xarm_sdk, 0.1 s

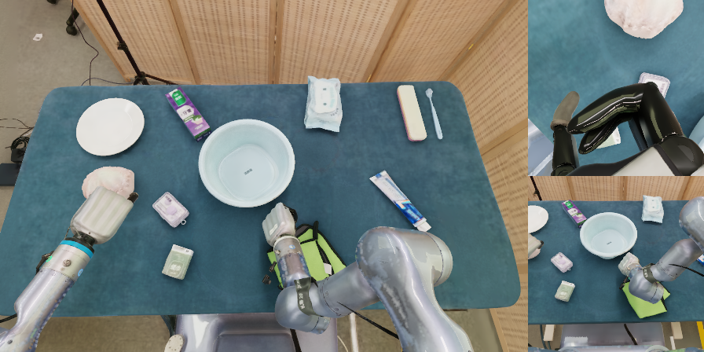R 361 -98 14, -21 -30 -93, 81 48 -34, 26, tips -16 97 115, -33 120 140, -31 82 86, -44 81 73, -56 85 58. L 383 316 136, 10 4 -99, 87 -49 7, 82, tips 26 70 135, 37 140 139, 39 76 92, 48 77 72, 67 76 67. Camera 214 -20 797, 38 0 -93, 0 -100 0
right.set_servo_cartesian([361.2, -98.2, 13.8, -159.8, 8.2, 123.6])
right.set_gripper_position(210)
right.move_thumb(-16.2, 96.9, 114.9)
right.move_index(-33.0, 120.0, 139.9)
right.move_middle(-30.8, 82.2, 86.1)
right.move_ring(-43.6, 80.6, 72.5)
right.move_little(-56.3, 84.7, 57.9)
left.set_servo_cartesian([383.1, 315.9, 136.3, 176.0, -5.0, 61.0])
left.set_gripper_position(694)
left.move_thumb(25.6, 70.5, 134.9)
left.move_index(37.4, 140.3, 138.9)
left.move_middle(38.7, 76.3, 92.1)
left.move_ring(48.4, 76.7, 71.7)
left.move_little(66.7, 76.2, 67.4)

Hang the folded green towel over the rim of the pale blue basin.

right.set_servo_cartesian([362.4, -97.2, 10.9, -154.5, 7.2, 123.9])
right.set_gripper_position(127)
right.move_thumb(-15.3, 98.3, 112.4)
right.move_index(-32.8, 117.0, 139.0)
left.set_gripper_position(752)
left.move_thumb(25.5, 70.9, 134.7)
left.move_index(37.5, 140.0, 138.9)
